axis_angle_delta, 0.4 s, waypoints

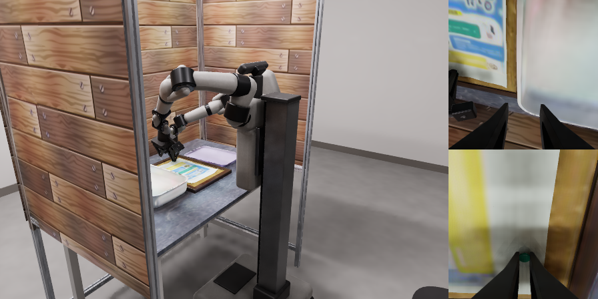R 568 0 33, -1 0 -100, 100 4 -1, 9. L 406 214 174, 34 -16 -93, -7 98 -19, 29. Base. Camera -768 1194 739, 59 -73 -34, -78 -63 0

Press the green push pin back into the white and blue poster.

right position: 0.1 0.0 -0.4; rotation: 0.21 -0.85 0.48 0.3; gripper: 0.3
left position: 0.0 0.0 0.0; rotation: 0.45 0.52 -0.72 0.1; gripper: 3.0
base: 0.0 0.0 0.0
